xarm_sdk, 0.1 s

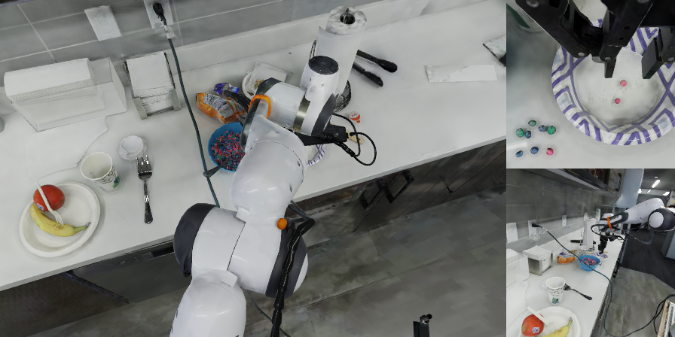R 688 -267 67, 2 0 -100, 11 -99 0, 33. Camera 101 -113 1037, 45 0 -89, 1 -100 0
arm.set_servo_cartesian([687.9, -266.9, 67.0, 179.9, -1.0, 6.1])
arm.set_gripper_position(314)

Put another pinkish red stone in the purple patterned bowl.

arm.set_servo_cartesian([624.1, -237.6, 78.8, 180.2, -0.3, 9.5])
arm.set_gripper_position(308)
